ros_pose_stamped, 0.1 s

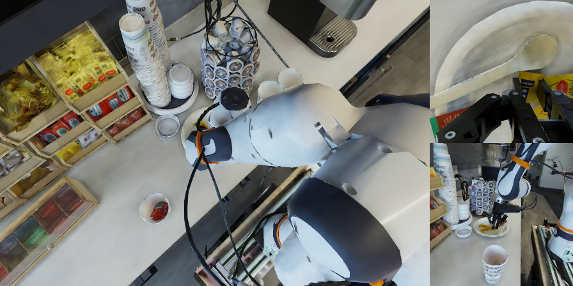R 388 -40 19, 11 9 -99, 81 57 14, 24. Camera 176 153 882, 23 -21 -95, -68 -74 0
pose: {position: {x: 0.3882, y: -0.0403, z: 0.0190}, orientation: {x: 0.458, y: 0.886, z: 0.064, w: 0.030}}
gripper: {position: 0.0240}

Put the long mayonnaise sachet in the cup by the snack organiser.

pose: {position: {x: 0.3860, y: -0.0297, z: 0.0860}, orientation: {x: 0.463, y: 0.883, z: 0.082, w: 0.013}}
gripper: {position: 0.0000}
